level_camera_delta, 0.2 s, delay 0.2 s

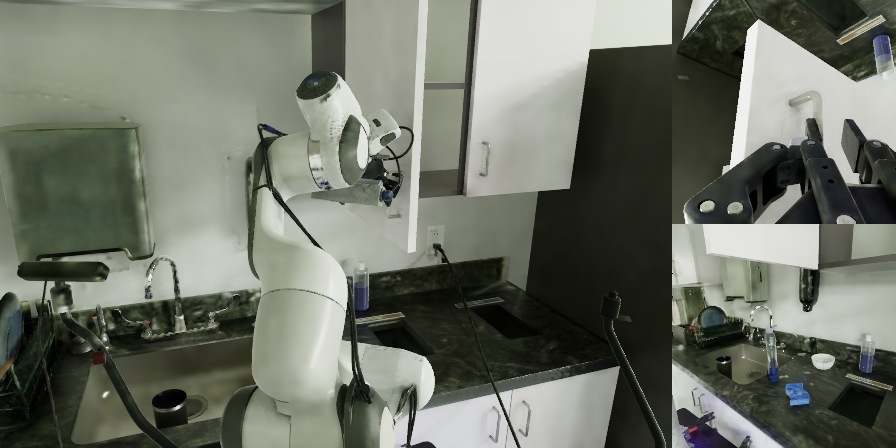R 97 248 995, 37 69 63, -87 1 50, 23. Camera 818, 0 29 96, 100 0 0

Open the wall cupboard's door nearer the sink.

R487484488501501501499
